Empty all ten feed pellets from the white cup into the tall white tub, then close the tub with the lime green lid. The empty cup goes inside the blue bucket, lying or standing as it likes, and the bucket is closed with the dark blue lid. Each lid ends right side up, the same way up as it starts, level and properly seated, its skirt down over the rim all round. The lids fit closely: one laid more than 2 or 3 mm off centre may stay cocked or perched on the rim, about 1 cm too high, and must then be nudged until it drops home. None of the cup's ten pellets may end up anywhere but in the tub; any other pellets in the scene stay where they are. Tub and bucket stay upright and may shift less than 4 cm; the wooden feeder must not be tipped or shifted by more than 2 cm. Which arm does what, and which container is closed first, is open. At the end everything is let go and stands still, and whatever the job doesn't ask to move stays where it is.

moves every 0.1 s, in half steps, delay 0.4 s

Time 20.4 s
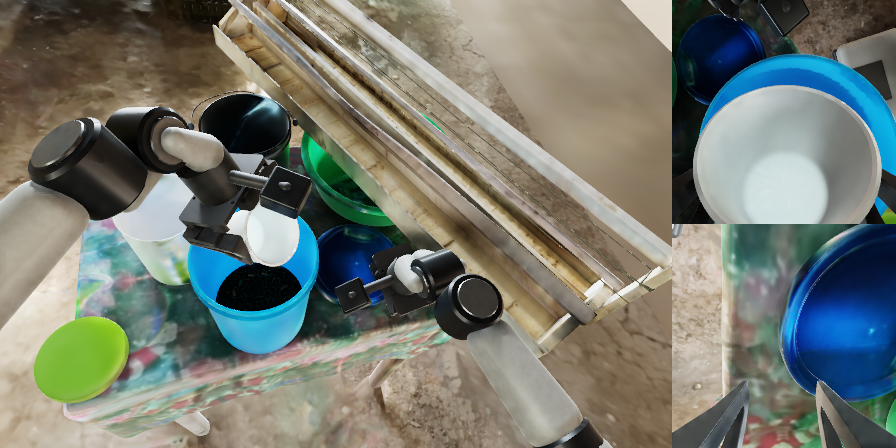C556 R541661322495599516461484591042e581615231 L489614319541591493466508406076e427590245

R498506504e492486502 L504504496492498499500
hold
R496496500
R496496500 L500498496
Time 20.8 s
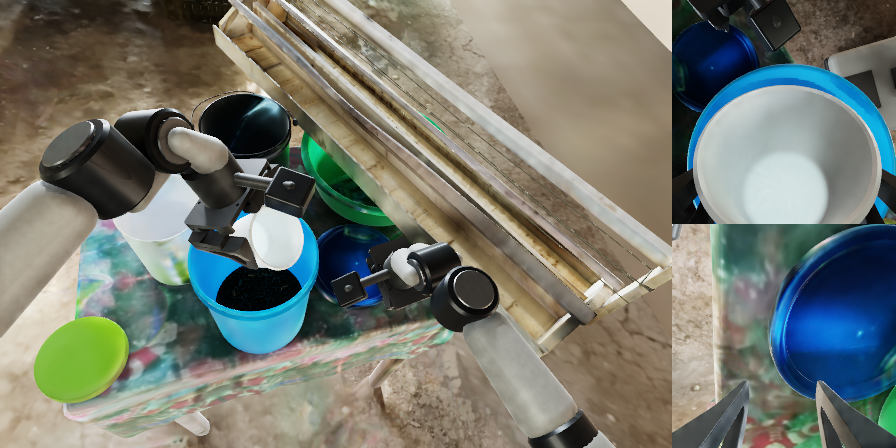C556 R539660324494599515461484591042e579614232 L491615318543589488467503405076e428591246

R496498500
R496498500
hold
hold
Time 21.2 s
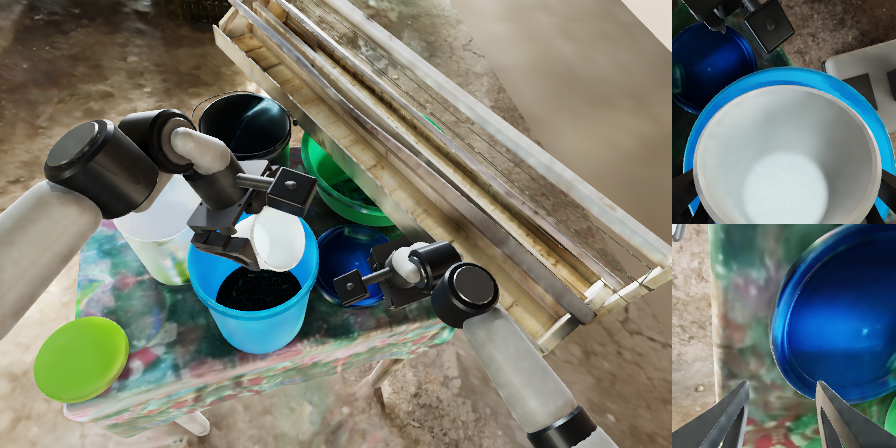C556 R540661325495599514462485591042e578613233 L491615318543589487468502405076e428591246

hold
hold
R498512502496500498500 L500514500500500500490
R496522502492500497500 L500528502
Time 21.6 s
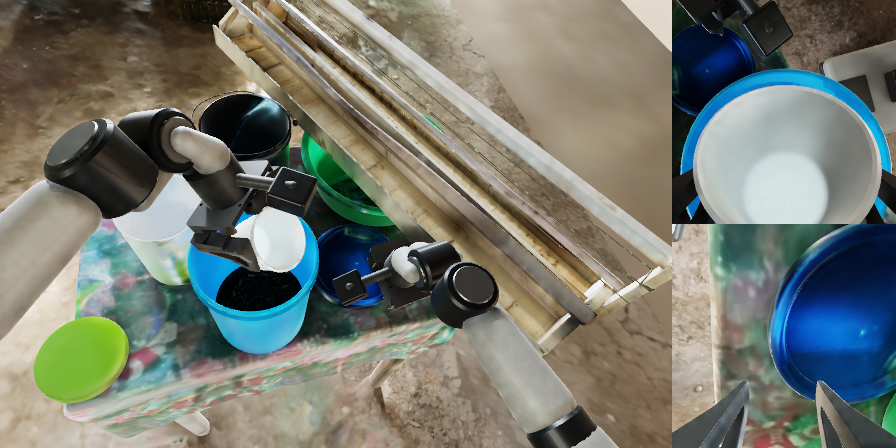C556 R540660325494599514462485591042e578613233 L492615317543589486468501405076e428591246

R496538504486500495500 L500554502
R502550506482502493500 L502572504
R502546504484502493500 L500558502
R500536500488502495500e479492519 L498556504
R504528502492502497500e483492515 L500562504
R504522504494502498500 L500562500
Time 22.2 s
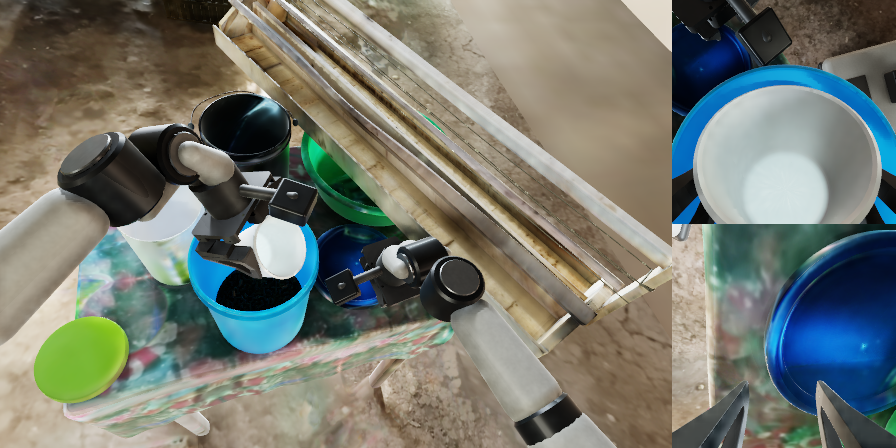C556 R538664326497600509460490591042e575612236 L492622317543589485468499405076e426592247

R500516504 L498566500
R504520504 L500566502
R504520502 L502554502e481532513
R504518502 L502546502e483532513
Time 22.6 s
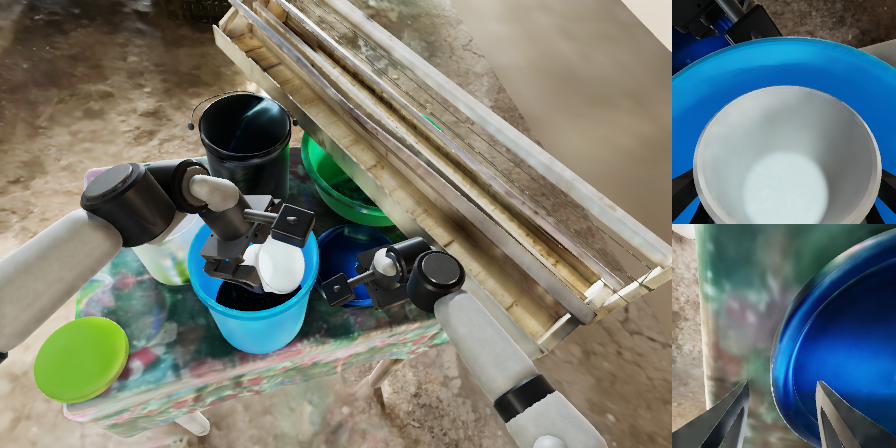C556 R538672325500600500461500592042e571611240 L492634317543589485469499405076e423595248

R504514502 L500540502
R504512500 L498534504
R506510500 L500524500
R506508500500502498492 L500510502504500500515
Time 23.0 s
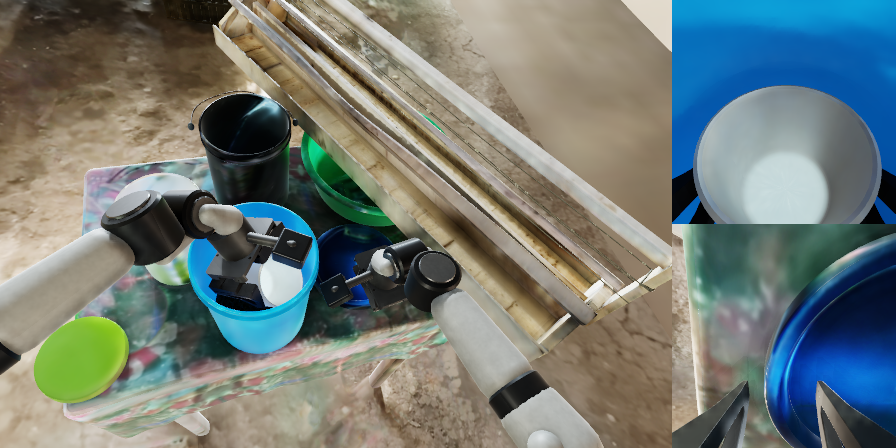C556 R537674326499600500461500592042e571612241 L492645317543589484468499405076e420599250

R506506500500502498492 L500502502504500500515
R506506500500502498485 L500500502504500500512
R506504502500502500485
R504504500500500500485
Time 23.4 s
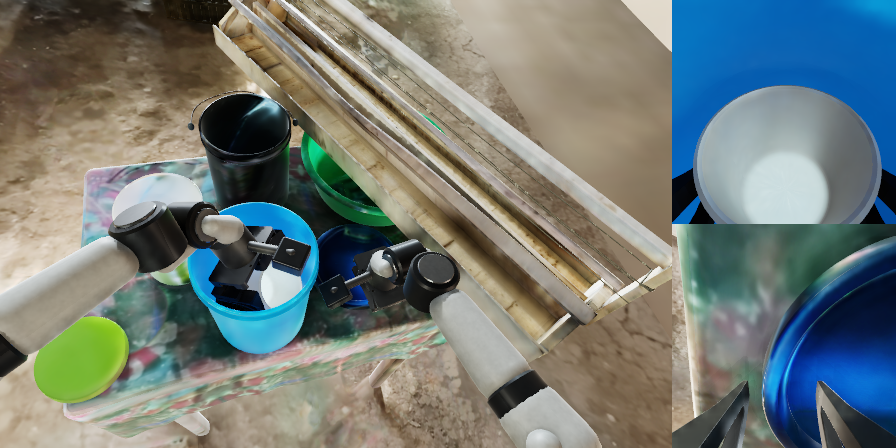C556 R537675326499600500460499592040e571612241 L492652317544589484468499405077e418603251

R504502502500500500488
R502502502500500500488
R502502500500500500489
R502504500
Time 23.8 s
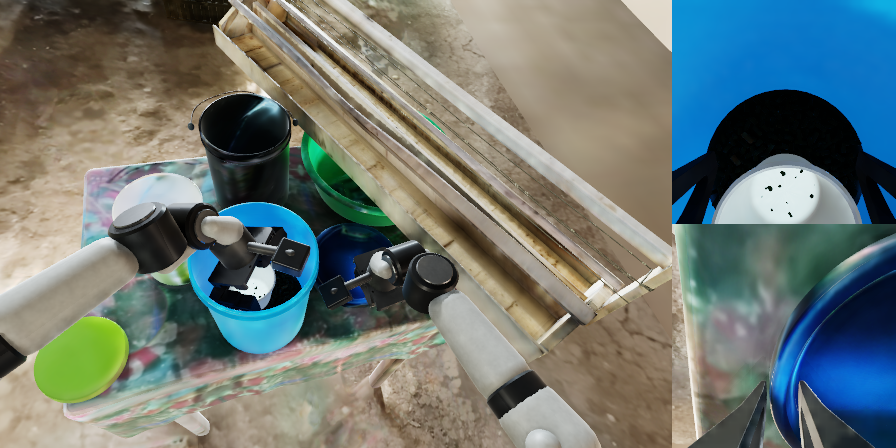C556 R537676326500600500461500592020e571612241 L492652317544589484469499405089e418603251

hold
hold
hold
R504498496 L500484500
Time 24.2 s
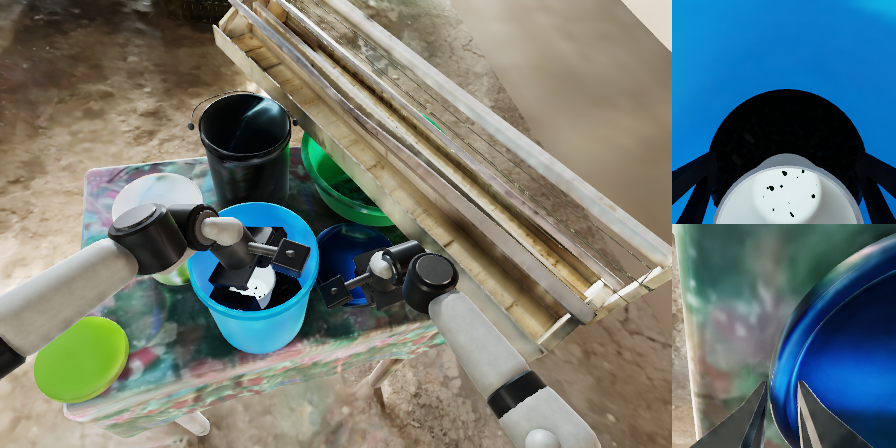C556 R537676326500600500461500592019e571612241 L492652318544589486469500405090e418603251

R504490494 L500466500
R507484484504500502490 L502442500
R506478474506500502490 L500424500e512488495
R506472472508500503490 L502420500e514486495
R508470467510500505490 L502426498
R512472461512500505490 L498428498
R511472457514500505490 L498424498
R504474474510500503490 L500448498
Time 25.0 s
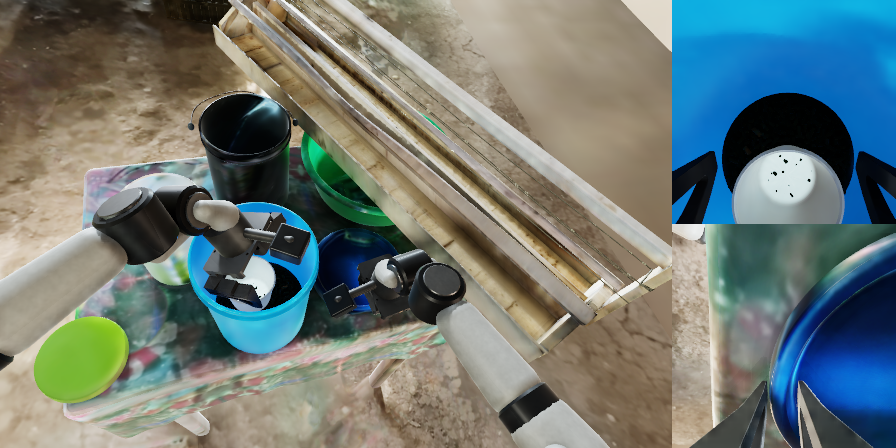C556 R539675322499600501461498592019e575613237 L492641318544589486468501405090e419600249

R506472466512500505490e533510450 L486454497504500502496
R513472447514500505490e546532429 L468450496508500501500
R511474455512500507490 L468456498506498500500
R514472467510502505490 L454472497514498497489
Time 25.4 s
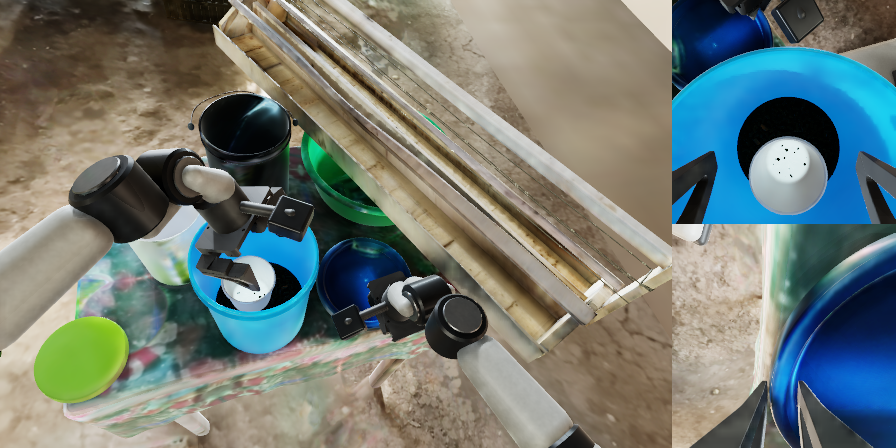C556 R542674314497600506461493592019e582614229 L492628318544589487468502405090e422597248

R510468465512500503490 L434490498520498499492
R507466459512498505490 L424492499524498496495e429508452
R506448474512500505490 L424490499526498496487e431512450
R505438486510500503490 L426490497528498496492
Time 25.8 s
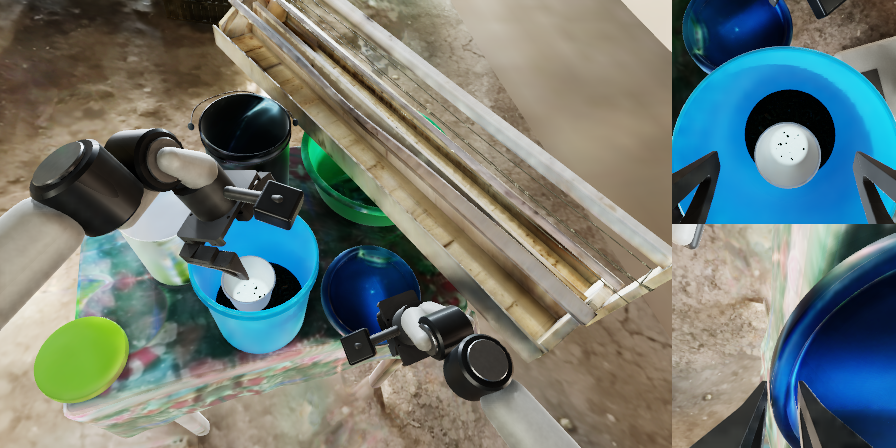C556 R543671306493599514462484591019e589620218 L488619317544589491469506405086e421595246

R501432490512500503490 L424492497526498496494
R499452492508498501490 L450494497516498497500
R498450494506498502490 L452496497518498497492
R496440496506498504490 L438498498524498498488
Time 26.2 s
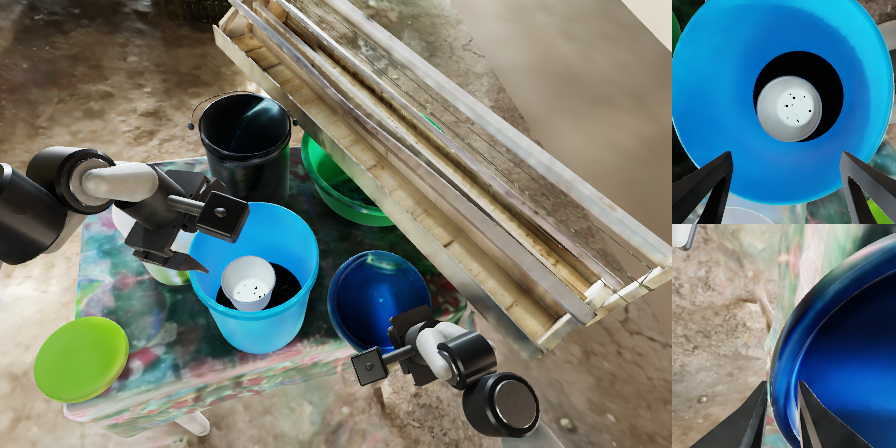C556 R546665300490597521463477590019e594630209 L473618317544590508470523407066e408597237

R498422498512500503490 L424498497526498494491
R500440498510500501490 L448494499518498495500
R498442498508500501490 L453502491518498495492
R498430498508500503490 L445510487524498498492
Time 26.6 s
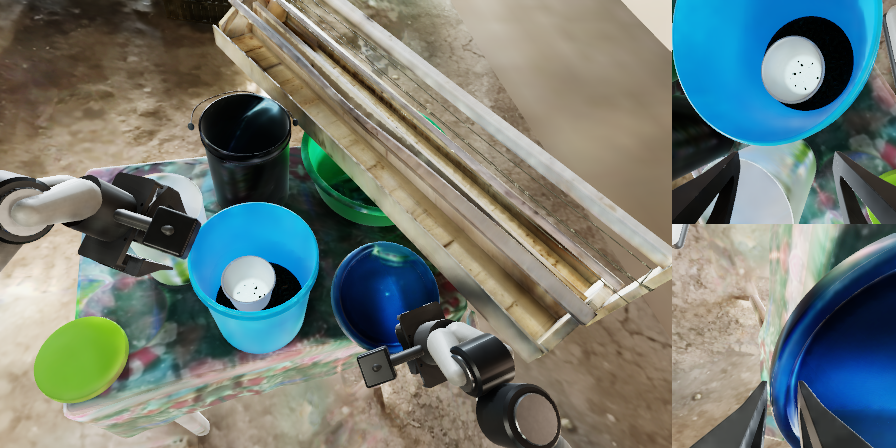C556 R546656299488596525463472589019e594631208 L461618317544587521472536411057e397604231

R500416498510500503490 L433512484526498494500
R498418496510498503490 L440526478524496492500
R498424496510498503490 L452540465522498493500
R496420496510498501490 L455548461522498493500
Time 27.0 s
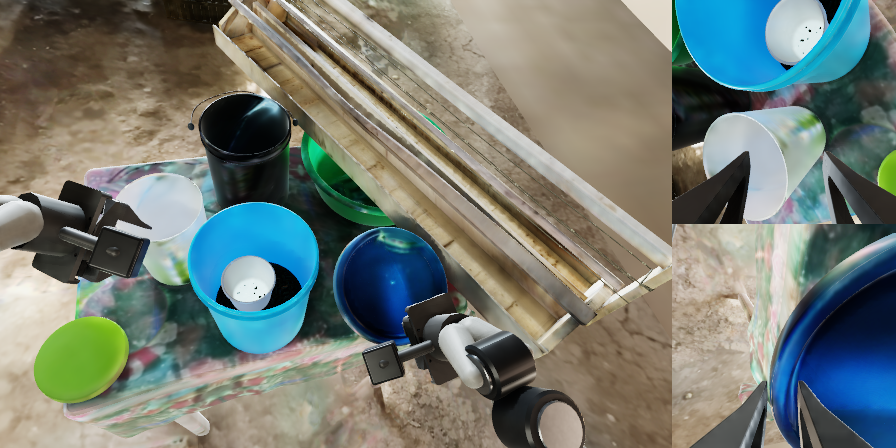C556 R546646299486594531464466587019e594629207 L449619316545582535474550417044e388616225

R496444496508498499490 L466530476514498493500
R488452495 L472532474514498493500
R482452495 L470538466520498497500
R480440497 L461550456522498493500
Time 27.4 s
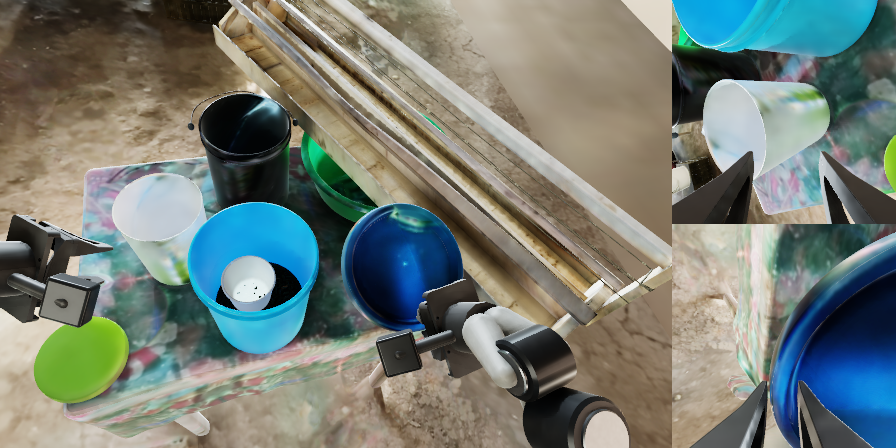C556 R547632300483591537466459585019e593625207 L438624311547573550476565427042e381636217

R484454495 L466542474511496491500
R472468496496498496490 L470538472514496493500
R456474497492498497490 L470538464520498497500
R446470497490500493490 L461550456522498495500e539574413
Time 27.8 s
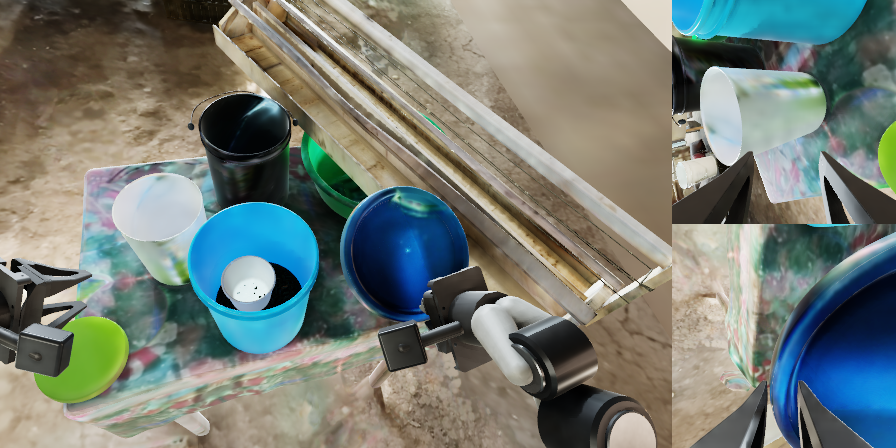C556 R545623300482590540466457583019e592620208 L432630304548564560479575437042e381654208

R462476499494500494490 L466538472512496493500e528542434
R458478501492500495490 L470540470512496493500
R446480499488500495490e450424505 L468542464518498495500
R436478500487500491490e434410506 L459552456522496493500
